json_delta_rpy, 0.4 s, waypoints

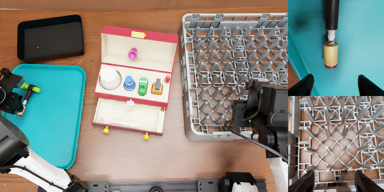R 236 -266 215, 55 -3 -83, -6 -100 0, 41. L 292 489 80, -2 -2 -100, -29 -96 3, 48. Camera 32 36 907, 33 -1 -94, -2 -100 1

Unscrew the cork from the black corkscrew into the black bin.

{"right": {"position": {"x": -0.1, "y": 0.1, "z": -0.1}, "rotation": {"roll": -0.1, "pitch": 0.0, "yaw": 0.0}, "grip": 0.48}, "left": {"position": {"x": 1.3, "y": 6.0, "z": -21.7}, "rotation": {"roll": 0.5, "pitch": 0.2, "yaw": -3.5}, "grip": 0.53}}
